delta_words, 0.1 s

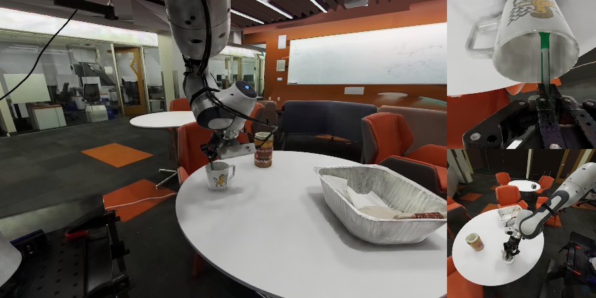R -53 301 789, -34 78 53, -87 -4 -49, 9. Camera 422, -1 32 95, 100 3 0

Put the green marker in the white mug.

R right 5 down 14 away 11 tipaway 1 tipright 2 close 9
